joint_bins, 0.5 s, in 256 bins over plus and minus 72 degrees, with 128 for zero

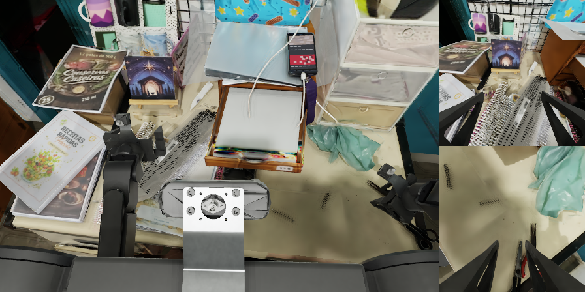R joints 8 68 19 -94 -41 33 26, 307 -395 80, 38 35 -86, 77 -63 8, 45. L joints -2 -5 2 112 6 1 -42, 446 230 185, 93 0 -36, 1 -100 3, 99. Camera -4 -17 841, 52 5 -85, 3 -100 -4

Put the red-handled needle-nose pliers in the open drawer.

110 119 137 158 133 149 122 114 128 128 128 128 128 128 128 253
